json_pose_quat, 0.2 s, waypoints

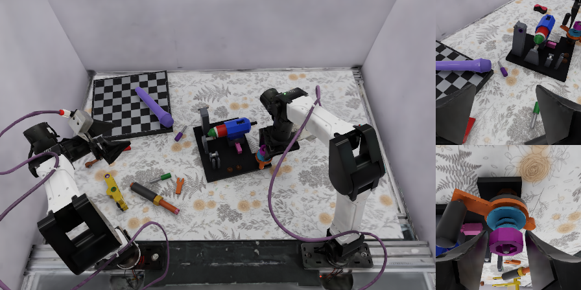R 318 -119 91, 1 -1 -100, -97 -23 0, 47. L 299 323 235, 65 -75 -9, -76 -65 1, 79. Camera -181 24 963, 51 2 -86, 0 -100 -2
{"right": {"position": [0.318, -0.119, 0.091], "rotation": [0.001, 0.784, -0.621, 0.005], "gripper": 0.047}, "left": {"position": [0.299, 0.323, 0.235], "rotation": [0.285, 0.673, -0.303, 0.611], "gripper": 0.079}}

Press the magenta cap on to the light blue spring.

{"right": {"position": [0.319, -0.119, 0.095], "rotation": [0.000, 0.792, -0.611, 0.007], "gripper": 0.049}, "left": {"position": [0.298, 0.323, 0.235], "rotation": [0.285, 0.673, -0.303, 0.612]}}
